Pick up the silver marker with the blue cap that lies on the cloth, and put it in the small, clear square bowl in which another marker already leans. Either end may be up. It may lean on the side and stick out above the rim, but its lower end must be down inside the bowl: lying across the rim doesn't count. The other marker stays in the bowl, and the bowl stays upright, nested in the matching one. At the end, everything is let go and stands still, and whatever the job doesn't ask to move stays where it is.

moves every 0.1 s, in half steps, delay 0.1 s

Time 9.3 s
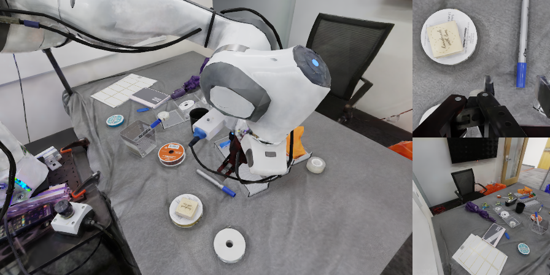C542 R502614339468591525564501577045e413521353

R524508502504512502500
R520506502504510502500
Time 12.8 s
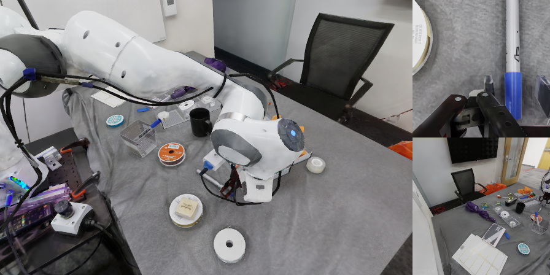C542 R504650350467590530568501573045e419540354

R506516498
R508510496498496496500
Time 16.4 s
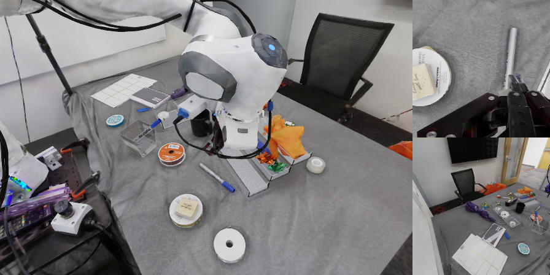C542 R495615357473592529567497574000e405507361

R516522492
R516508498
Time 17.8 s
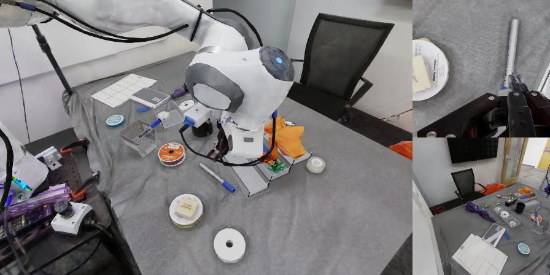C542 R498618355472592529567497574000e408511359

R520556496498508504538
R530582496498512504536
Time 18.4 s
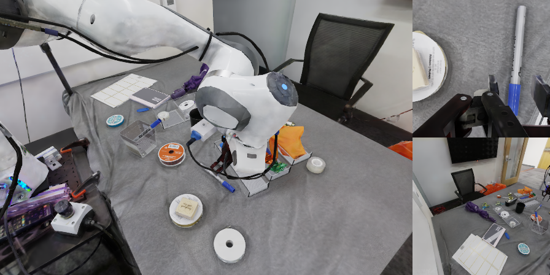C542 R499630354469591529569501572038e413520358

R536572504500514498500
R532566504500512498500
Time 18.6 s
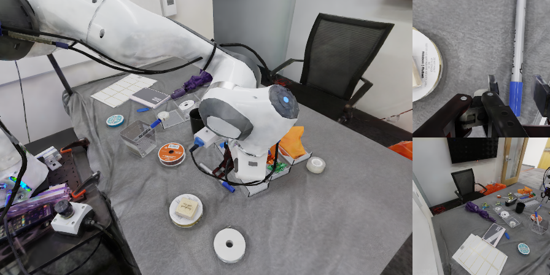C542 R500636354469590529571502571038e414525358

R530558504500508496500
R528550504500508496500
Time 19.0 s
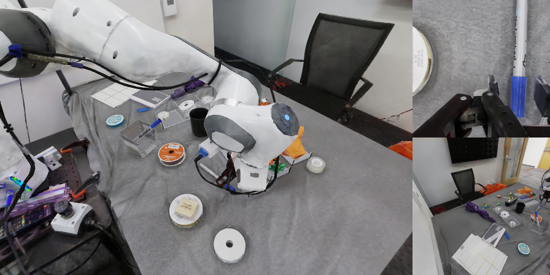C542 R502644354468590529572502570038e417532357

R522532506500506496500
R520528506500506494500
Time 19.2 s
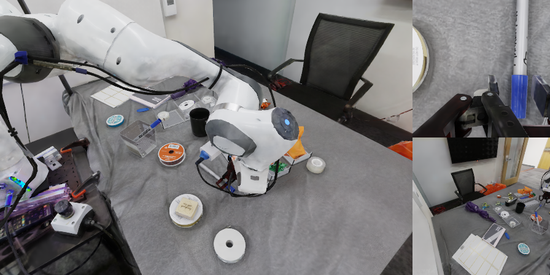C542 R502647354468590529572503570038e417534356

R520526504500506494500
R518526504500506494500
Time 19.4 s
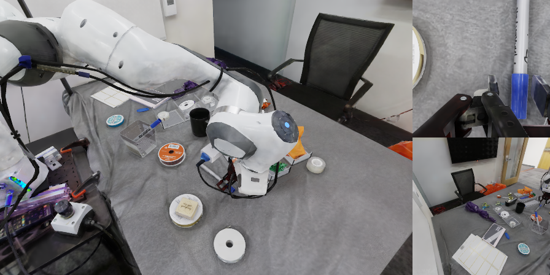C542 R503648354468590529572503570038e418535356

R518526504502506496500
R518520506502506496500
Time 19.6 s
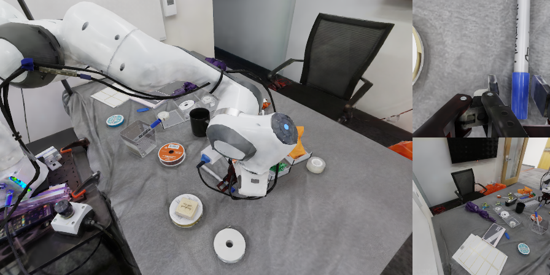C542 R503650354469590529572503570038e418536356

R516514506502506496500
R516510506502506496500
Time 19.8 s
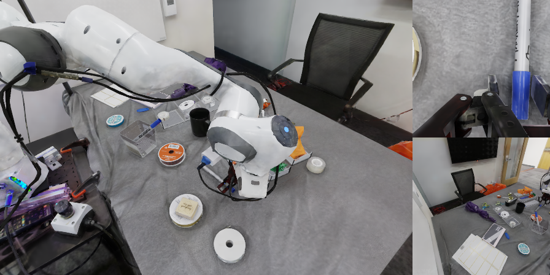C542 R503651354469590529572502569038e418537356

R514506506500506496500
R514504506500506496500
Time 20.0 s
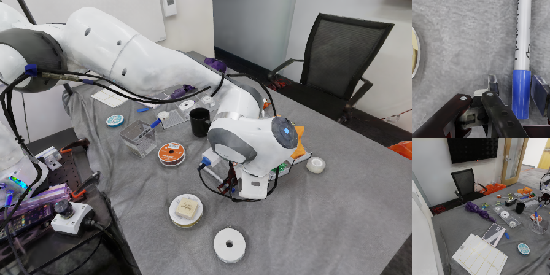C542 R503652354469590529572502569038e418538356

R512504506500506496500
R510504506500506496500
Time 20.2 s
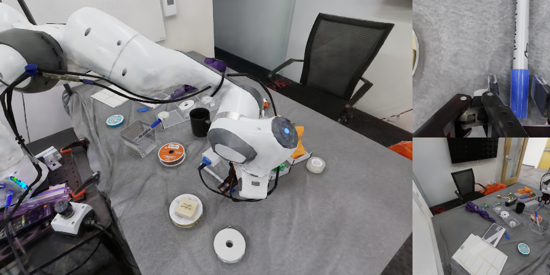C542 R504651354469590530572502569038e418538356

R508504504
R502504502
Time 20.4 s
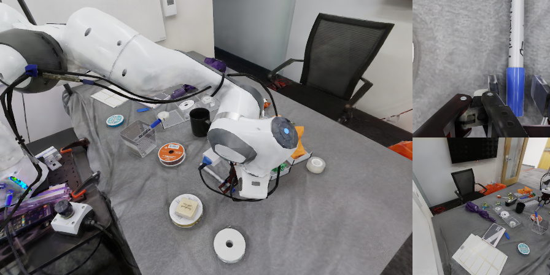C542 R505652354471591531573501568038e418538356

hold
hold
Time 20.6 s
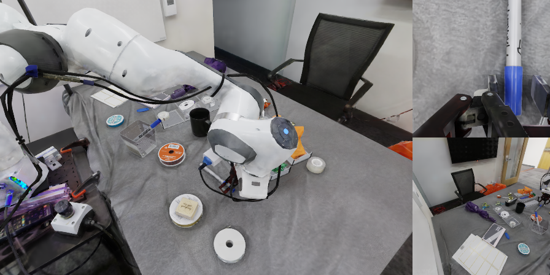C542 R505652354471591531574501567038e418538356

hold
hold
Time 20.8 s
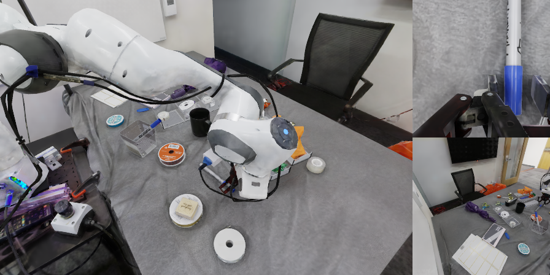C542 R505652355472591531574501567038e418538356

hold
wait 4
R498496498
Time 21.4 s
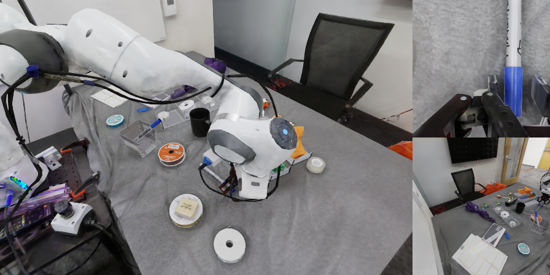C542 R505653355471591531574501567038e418538356

R498496500
R498496500
R498496500500500500462
R498496500500500500462
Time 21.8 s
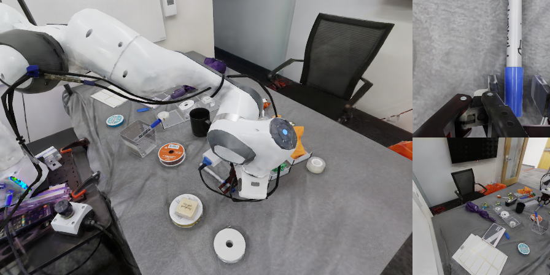C542 R505653355471591531574501567037e418538356

R500496498500500500464
R498498498500500500474
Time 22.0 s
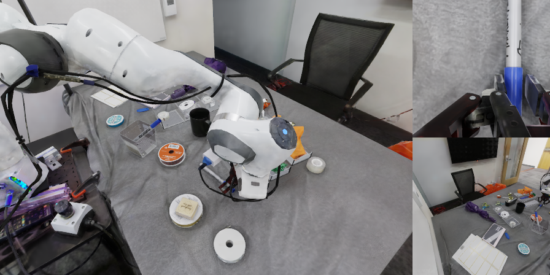C542 R505652355472591531574501567022e418538356

R498498498500500500483
R500498500500500500484
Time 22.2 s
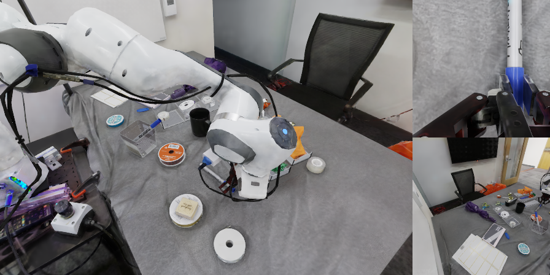C542 R505652355472591531574501567017e418538356

R500498500500498500484
hold
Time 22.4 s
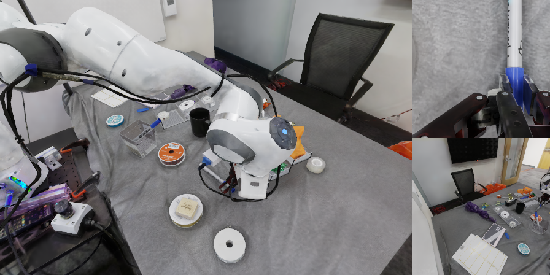C542 R505652355471591531574501567017e418537356

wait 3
R498454500
R498408502
R486366506
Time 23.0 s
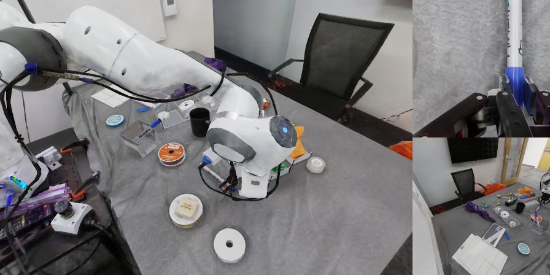C542 R505650355472591530574500567017e418536356

R470342512498500502490
R444340517
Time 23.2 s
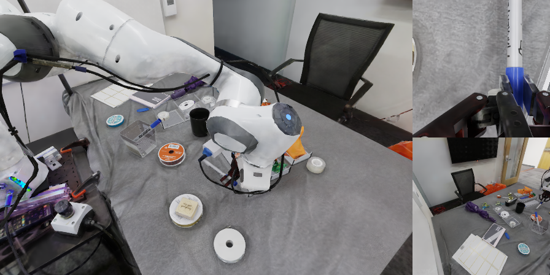C542 R506641355473591531574499567017e417531357

R420350525496500502490
R394370533494500502490
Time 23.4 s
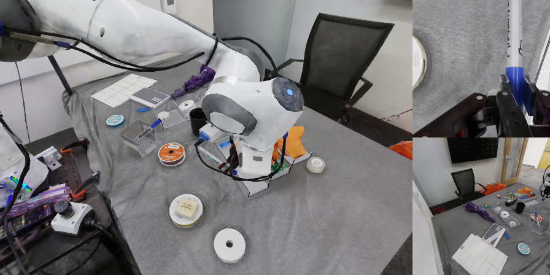C542 R505629356474592531574498567017e413522358

R376384539492500502490
R376410539492500500490
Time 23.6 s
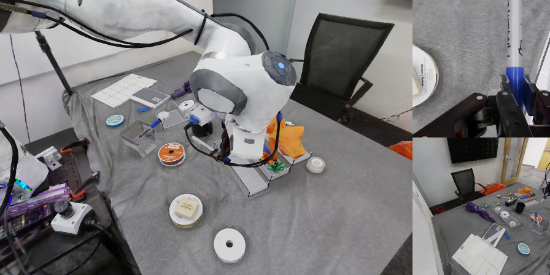C542 R499619359474592530574499568017e408511360

R382430537492500500490
R390446531494502498490
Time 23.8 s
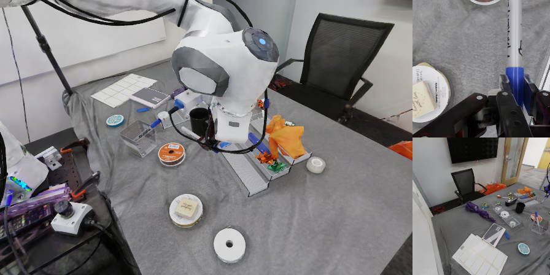C542 R491611362474592529573499568017e401501363

R420466517494502498490
R424470515492502498490
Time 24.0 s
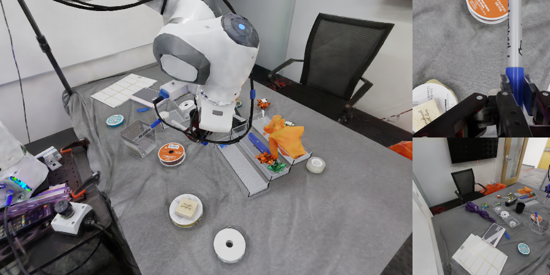C542 R484607365474592529574499568017e394495364

R426470517492502498490
R420466523492500496490
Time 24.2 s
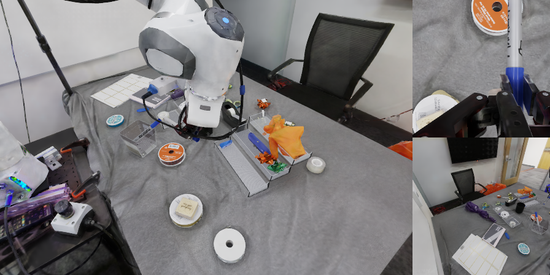C542 R478606367474592529574500568017e389490364

R438470517492500496490
R436468517492500496490
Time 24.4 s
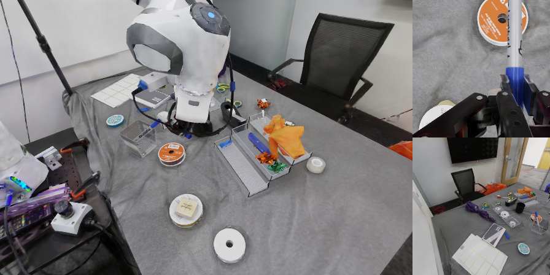C542 R473604369474592529574500568017e384487364

R432470519492502496490
R424470521490502494490
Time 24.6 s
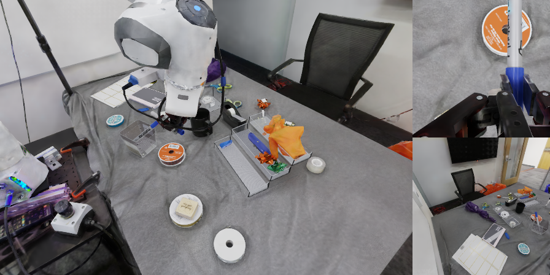C542 R467602371474592528573500568017e379484364

R440474515492502494490
R438474519492502494490
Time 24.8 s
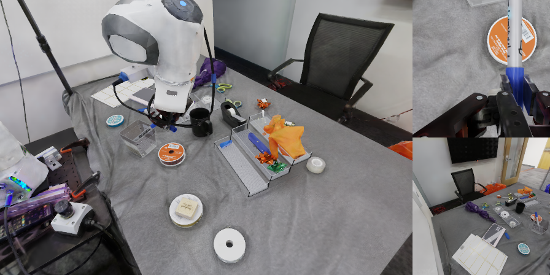C542 R462601373474593528574500568017e374481363

R434476519492502494490
R430478521492500494490
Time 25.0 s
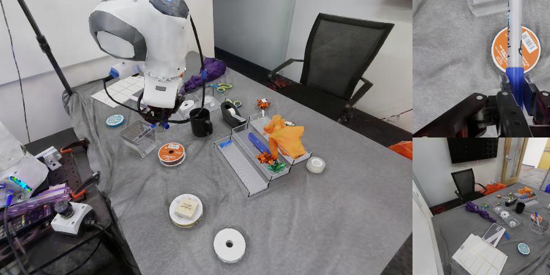C542 R456599375475593527574500568017e369478362

R444480517492500494490
R452480517492500494490
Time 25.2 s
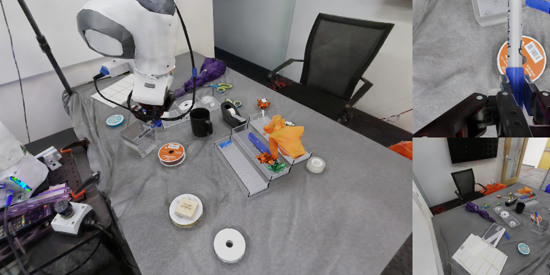C542 R451599377475593527574500568017e363477361

R462482514492502494490
R468486510492502494490
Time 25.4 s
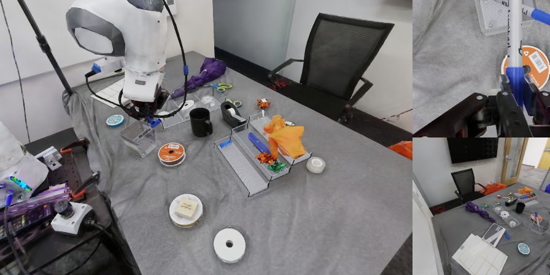C542 R446598379475593527573500568017e359475360

R476488508492502494490
R482488504492502494490
